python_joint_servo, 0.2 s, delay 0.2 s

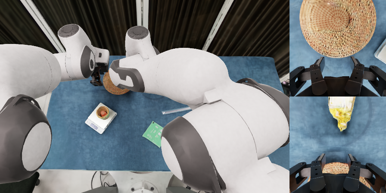R joints 20 35 4 -105 1 143 69, 598 13 63, 1 6 -100, -100 3 -1, 46. L joints -9 29 4 -116 -12 145 50, 599 186 71, 1 -9 -100, -100 1 -1, 54. Camera 176 -30 851, 38 0 -92, 0 -100 0
right.servo_j([0.340, 0.617, 0.069, -1.840, 0.019, 2.494, 1.199])
right.gripper.move(0.046)
left.servo_j([-0.151, 0.498, 0.066, -2.031, -0.204, 2.530, 0.866])
left.gripper.move(0.054)

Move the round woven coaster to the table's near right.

right.servo_j([0.230, 0.363, 0.116, -2.126, 0.089, 2.516, 1.057])
left.servo_j([-0.278, 0.329, 0.045, -2.188, -0.191, 2.529, 0.713])
